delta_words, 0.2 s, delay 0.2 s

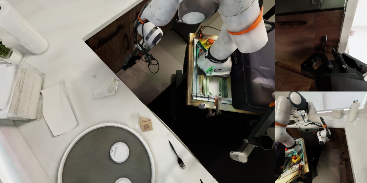R -94 828 425, -69 28 -67, -20 -96 -20, 38. Camera 737, 0 96 29, 100 0 0

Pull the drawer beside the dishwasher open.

R left 10 down 5 away 2 tipnear 2 cw 1 tipleft 1 open 1
